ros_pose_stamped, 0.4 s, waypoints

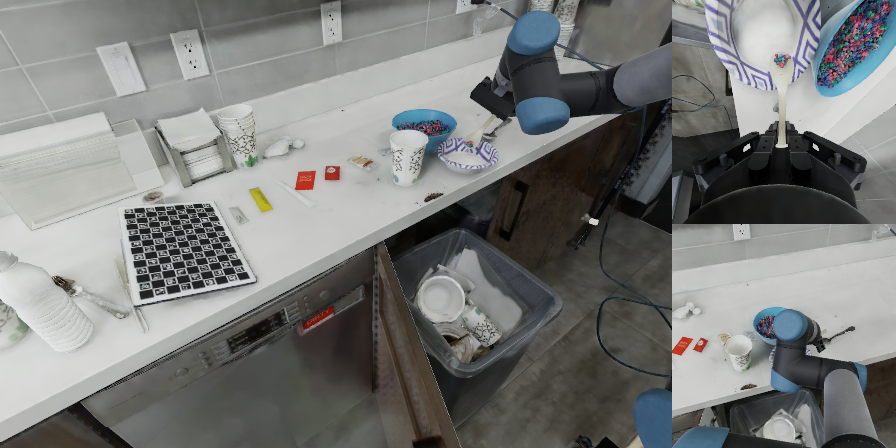R 679 -265 123, 44 -49 -75, 90 25 36, 11. Camera 158 505 507, 66 -37 -65, -53 -85 -6
pose: {position: {x: 0.6787, y: -0.2649, z: 0.1232}, orientation: {x: 0.609, y: 0.711, z: -0.046, w: 0.349}}
gripper: {position: 0.0105}

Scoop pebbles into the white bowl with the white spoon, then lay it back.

pose: {position: {x: 0.6799, y: -0.2394, z: 0.1257}, orientation: {x: 0.467, y: 0.730, z: -0.050, w: 0.496}}
gripper: {position: 0.0000}
